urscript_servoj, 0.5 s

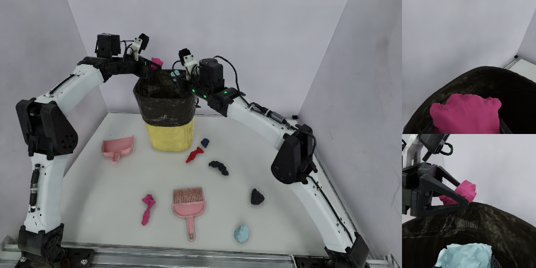R joints 44 144 147 -8 0 0, 519 91 355, 72 69 -7, 69 -73 0, 38. L joints -11 129 135 -24 31 9, 604 197 362, 71 -65 -27, -68 -74 1, 54. Camera -161 -12 682, 75 1 -66, 3 -100 2
servoj([0.7595, 2.5057, 2.5664, -0.1365, -0.0001, -0.0010]) # right
rq_move(154) # right
servoj([-0.1883, 2.2578, 2.3616, -0.4228, 0.5383, 0.1489]) # left
rq_move(112) # left

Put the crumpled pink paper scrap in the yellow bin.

servoj([0.7588, 2.4901, 2.5600, -0.1412, 0.0028, 0.0015]) # right
rq_move(255) # right
servoj([-0.1883, 2.2578, 2.3616, -0.4198, 0.5391, 0.1489]) # left
rq_move(221) # left
